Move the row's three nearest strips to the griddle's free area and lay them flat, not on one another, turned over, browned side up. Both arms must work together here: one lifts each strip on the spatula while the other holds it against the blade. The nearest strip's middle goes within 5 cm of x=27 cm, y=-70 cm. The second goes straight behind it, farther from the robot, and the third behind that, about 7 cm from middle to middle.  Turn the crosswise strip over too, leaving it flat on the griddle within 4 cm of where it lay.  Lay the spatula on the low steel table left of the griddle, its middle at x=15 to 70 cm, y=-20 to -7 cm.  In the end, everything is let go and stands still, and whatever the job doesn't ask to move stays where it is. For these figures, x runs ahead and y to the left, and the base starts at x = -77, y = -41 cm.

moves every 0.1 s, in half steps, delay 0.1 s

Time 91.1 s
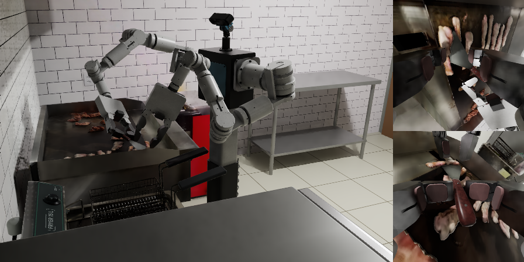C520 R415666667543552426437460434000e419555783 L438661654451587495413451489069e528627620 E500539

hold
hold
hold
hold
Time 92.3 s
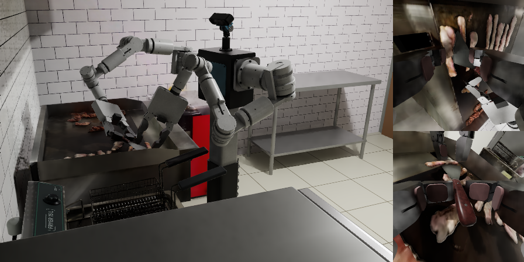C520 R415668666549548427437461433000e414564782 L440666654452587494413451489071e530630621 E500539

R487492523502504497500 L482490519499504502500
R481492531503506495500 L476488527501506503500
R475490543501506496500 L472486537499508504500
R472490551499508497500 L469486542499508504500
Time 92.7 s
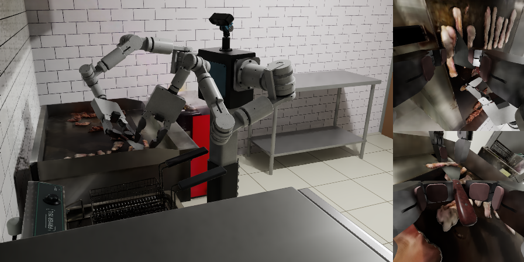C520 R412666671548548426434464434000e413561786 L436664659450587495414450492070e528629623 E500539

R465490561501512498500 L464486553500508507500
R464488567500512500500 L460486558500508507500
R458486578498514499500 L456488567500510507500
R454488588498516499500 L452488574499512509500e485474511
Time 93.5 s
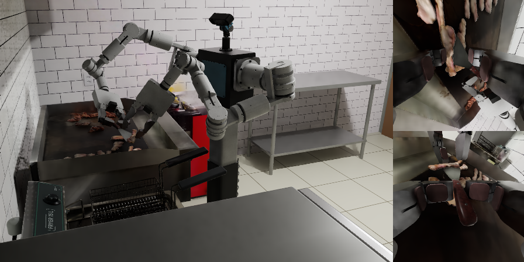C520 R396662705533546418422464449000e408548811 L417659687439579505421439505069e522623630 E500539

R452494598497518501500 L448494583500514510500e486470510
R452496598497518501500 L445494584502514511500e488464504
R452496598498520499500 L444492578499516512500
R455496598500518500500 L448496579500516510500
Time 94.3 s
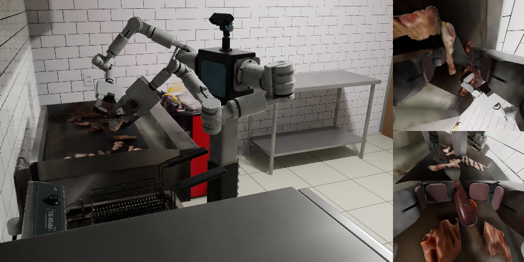C520 R377661744511546412412463470000e409541841 L394656723431569522434427519072e516616639 E500539

R473500554499508502500e504500529 L468504543499508504500
R476502546501506503500 L473506540501506503500
R481508538502506501500 L479506534501504503500e493472507
R484504530 L484508528e492464502
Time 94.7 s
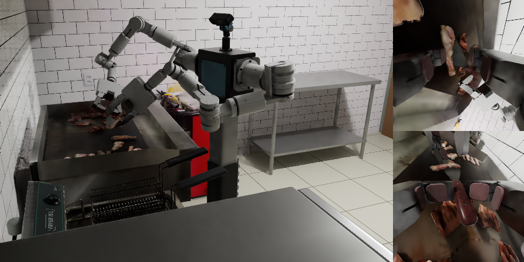C520 R372661756505546411411462475000e410541848 L387657732430566526438425522071e514613643 E500539

R491502516 L489504509
R497502505
hold
hold
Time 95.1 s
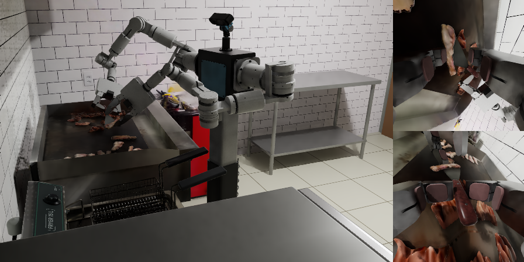C520 R370661758504546411411461476000e410542850 L386657735430566527438425523070e513609643 E500539

hold
hold
hold
R504508505498504503500 L513510495502502501500
R508516510497506505500 L528518490
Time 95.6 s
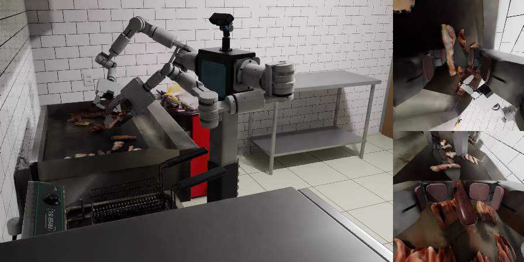C520 R370661758503546411411460477000e410542850 L386657735429565527439424523071e513609643 E500539

R509512508500504507500 L531532487
R504506505504502512500 L527540489e514508466
R507496500506500516500 L516532494e508496474
R508492498506500519500 L505518496
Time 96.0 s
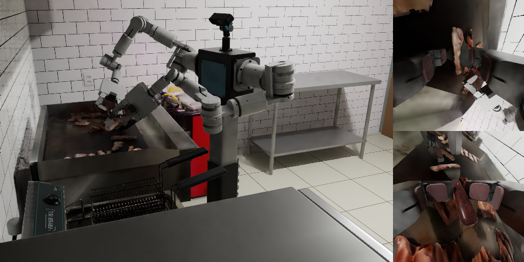C520 R372664760497547412414454478000e412540854 L392664733430566527439425523071e516613637 E500539

R512484496509500526500 L500506500
R515478496511500530500
R516472494511500527500 Le500486493
R517470492509500526500 Le500484490
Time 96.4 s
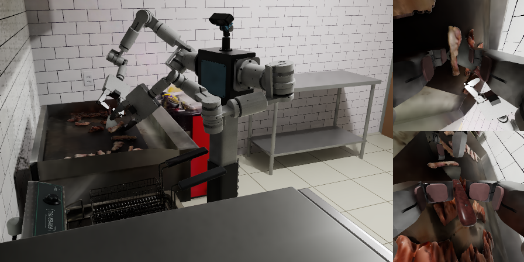C520 R374661759488551415424441475000e421530855 L392665733429565527439424523070e516612636 E500539

R511482495506500516500 L499502497
R504492498
hold
hold
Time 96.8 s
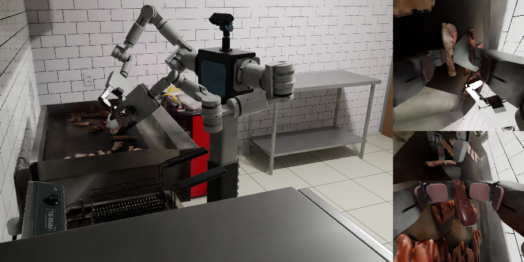C520 R376657759483553417430434473000e428524856 L392665733429565527439424523071e516611636 E500539

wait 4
R488498497501496503500 L499502494
R478494493501494506500 L498502492501502498500
R474494492498498499500 L500502493
R477496491497500493500 L502500497
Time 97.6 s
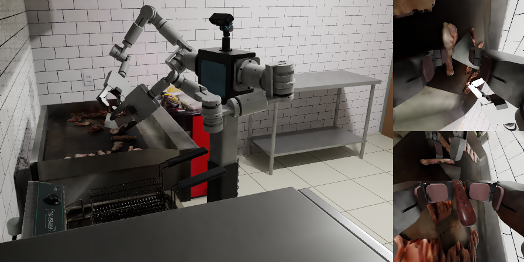C520 R373656758484553417431433471000e427525855 L392666733430566529439424524070e516611635 E500539

R486498493497500493500 L504500498
R497496493496500492500 L504500498
R502498497497500491500 L506500499e500490493
R507500497498500492500 L506500499e500488493
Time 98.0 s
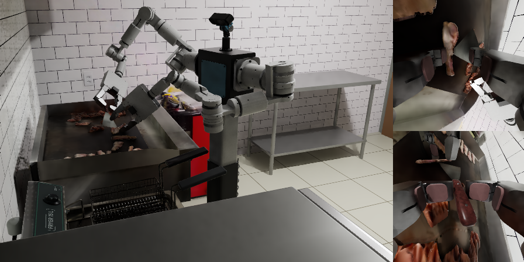C520 R371655756487551415427437473000e424527853 L393666732430566529439425523071e516610634 E500539

R511504495497498493500 L505500496
R513506495496498492500 L505500496
R512506496497500493500 L505502496
R512504496499500494500 L506502499
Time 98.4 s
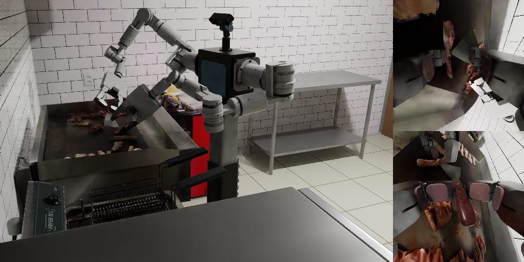C520 R373656755490550414424440474000e422528852 L394666731430566529439425523071e517609633 E500539

R513504495499500494500 L506500499
R512506496498500496500 L507500497
R512502496 L507500497
R513500495 L508500496
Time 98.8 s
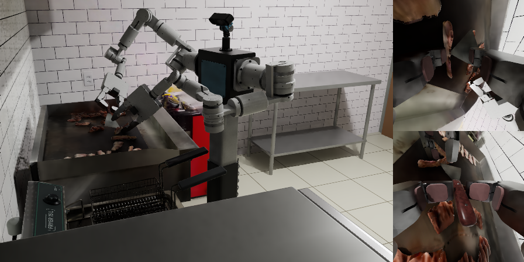C520 R374657755491550414422443475000e421529852 L395665730430566528439425524071e517610632 E500539

R512498493 L509498497
R511498495 L512496496
R504496498 L515490496
R500496500 L516486494
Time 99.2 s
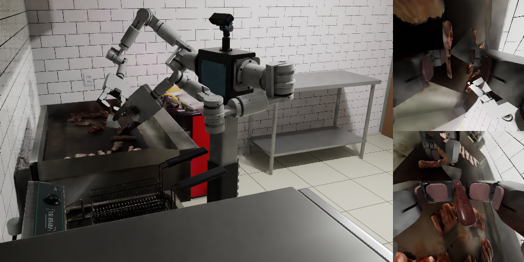C520 R377657754492549414422443475000e422529853 L397665730430566528439425524071e518610630 E500539

R494494501 L515482493
R493492503 L513478495e503502495
R489488505 L509474497e501500498
R487486505 L507472500
